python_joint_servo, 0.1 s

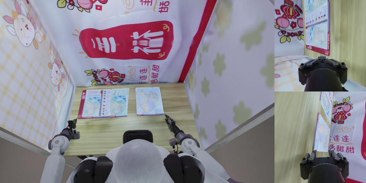R joints -104 35 29 127 -48 -11 -8, 402 -228 77, 86 31 -39, 37 14 92, 44. L joints 106 -47 -63 -120 38 2 35, 415 447 84, 79 1 -62, -61 -2 -79, 0. Camera -85 5 1203, 55 -2 -84, -4 -100 0
right.servo_j([-1.813, 0.603, 0.509, 2.223, -0.835, -0.199, -0.144])
right.gripper.move(0.044)
left.servo_j([1.846, -0.818, -1.099, -2.099, 0.667, 0.039, 0.605])
left.gripper.move(0.000)

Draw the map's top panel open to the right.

right.gripper.move(0.084)
left.servo_j([1.848, -0.820, -1.097, -2.101, 0.678, 0.041, 0.600])
left.gripper.move(0.040)
